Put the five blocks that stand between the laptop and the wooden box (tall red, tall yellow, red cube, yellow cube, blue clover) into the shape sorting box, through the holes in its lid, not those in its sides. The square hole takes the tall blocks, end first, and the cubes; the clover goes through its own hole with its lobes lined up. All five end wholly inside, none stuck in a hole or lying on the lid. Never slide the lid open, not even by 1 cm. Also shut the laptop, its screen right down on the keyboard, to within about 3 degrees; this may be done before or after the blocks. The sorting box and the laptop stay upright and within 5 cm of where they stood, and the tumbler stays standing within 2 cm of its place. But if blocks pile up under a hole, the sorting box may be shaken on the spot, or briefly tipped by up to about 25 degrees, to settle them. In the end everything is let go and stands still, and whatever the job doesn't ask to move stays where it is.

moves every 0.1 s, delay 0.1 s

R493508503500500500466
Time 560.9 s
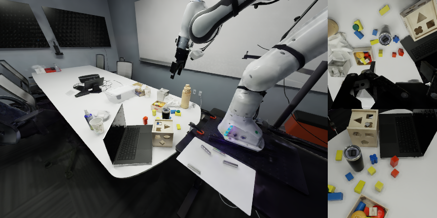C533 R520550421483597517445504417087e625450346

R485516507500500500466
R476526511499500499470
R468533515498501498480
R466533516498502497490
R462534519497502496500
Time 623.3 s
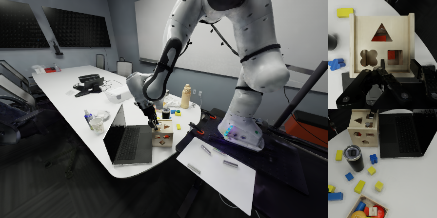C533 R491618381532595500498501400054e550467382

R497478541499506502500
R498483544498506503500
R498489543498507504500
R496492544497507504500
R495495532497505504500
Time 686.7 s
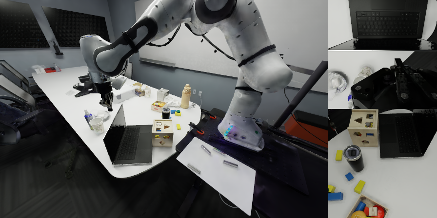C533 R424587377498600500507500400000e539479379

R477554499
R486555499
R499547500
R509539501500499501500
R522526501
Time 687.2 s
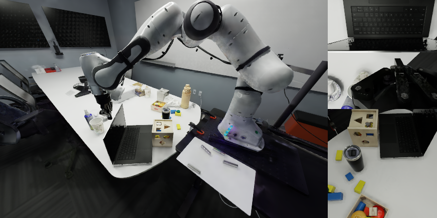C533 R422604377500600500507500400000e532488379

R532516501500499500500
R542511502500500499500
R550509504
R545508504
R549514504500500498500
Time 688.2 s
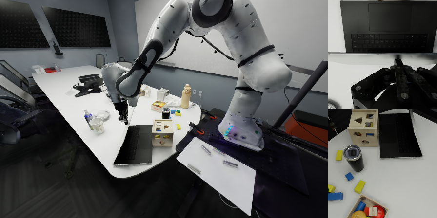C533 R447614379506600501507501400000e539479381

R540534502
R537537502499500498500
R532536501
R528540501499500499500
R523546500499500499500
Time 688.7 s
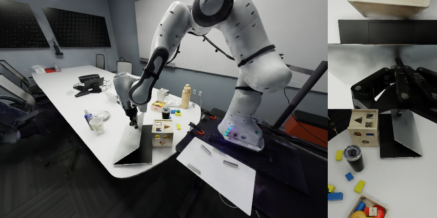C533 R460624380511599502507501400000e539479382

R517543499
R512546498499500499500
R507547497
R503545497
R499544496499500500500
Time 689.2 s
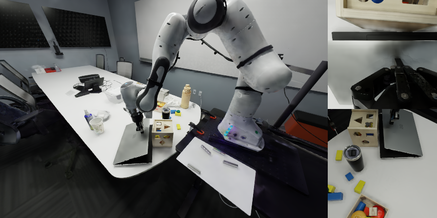C533 R467636381514599501507501400000e536483383

R495534496
R491530497
R489528497
R489523498
R490524497
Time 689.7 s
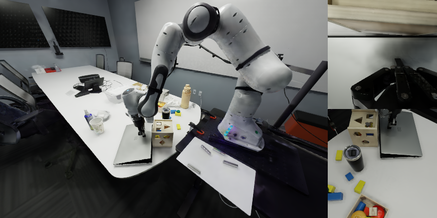C533 R469644381516599501507500400000e533489383

R491524497
R491521497
R491521497
R491521497
R491520498
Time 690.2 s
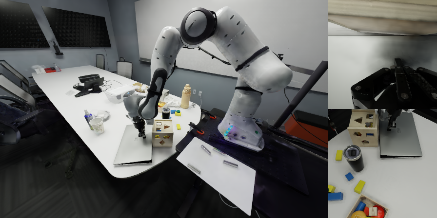C533 R469648381516599501507500400000e532492384

R491521498
R491522498
R491520497
R491518497
R491516497
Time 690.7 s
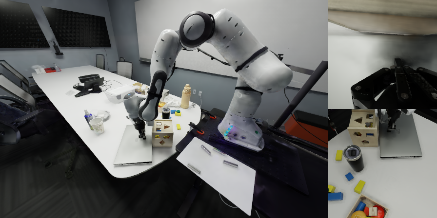C533 R469650381516599501507500400000e531494384

R491514497
R491513497
R493512498
R495509498
R500500500500500500500
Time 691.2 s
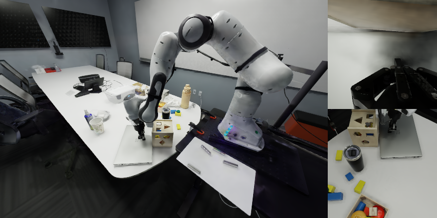C533 R468652380515599501507500400000e530495383

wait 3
R503485500
R505470500
R508449501500500500540
R513430500500500499540
R520417499499500498540
R523433497499500497540
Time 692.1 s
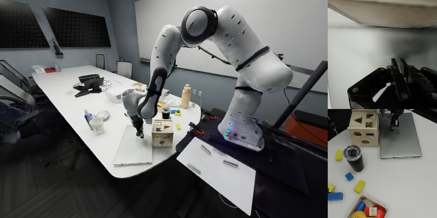C533 R465640381512599503507502400021e534487382

R526432497498500497540
R529432496497500497540
R530427495497500497540
R529426496497499497538
R529428497497498497529
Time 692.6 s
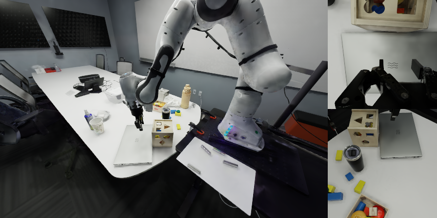C533 R467617382512599503505502400067e545472381

R527448497497498497519
R525468496497498497510
R522484496497498497500
R520493495497498497500
R517495495497498497500
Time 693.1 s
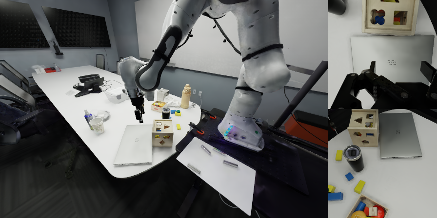C533 R470606382512599503505503400087e553464379

R515494495497498497500
R512493497497498498500
R508493498
R505495499
R503497499
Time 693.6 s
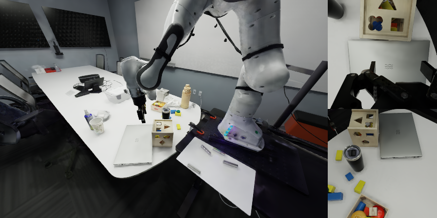C533 R474604381514599501507500400087e555462379

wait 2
R498502500
R498502501
R498502501
R498502501
R498502501
R498502501
R498502501
R498502500
R498502500
R498502500
R498502500
R498502500
R497501500
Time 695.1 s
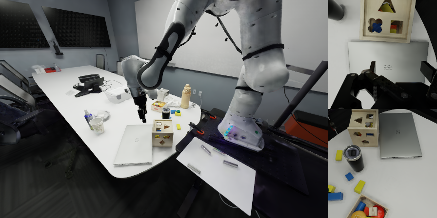C533 R475604381515599501507499400087e555462379

R497501501
R497500501
R498500501
hold
hold
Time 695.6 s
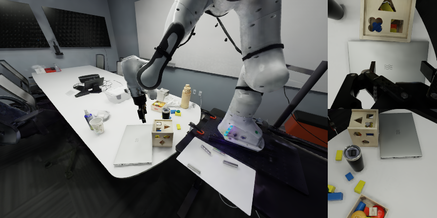C533 R474604381515599500507499400087e555462379

hold
hold
hold
hold
hold
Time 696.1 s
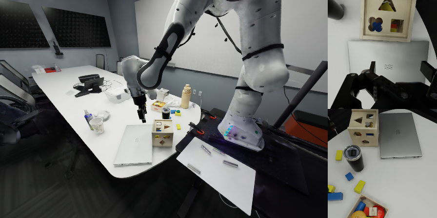C533 R474604381515599500507499400087e555462379

hold
hold
hold
hold
hold
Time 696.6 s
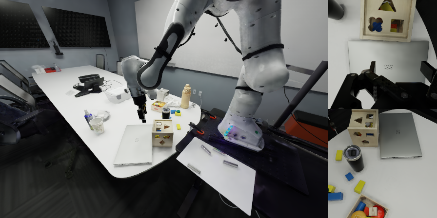C533 R474604381515599500507499400087e555462379

hold
hold
hold
hold
hold
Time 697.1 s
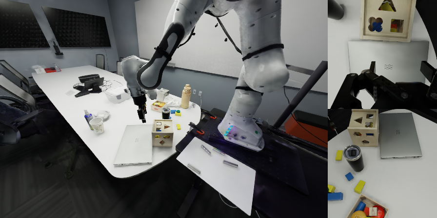C533 R474604381515599500507499400087e555462379

done
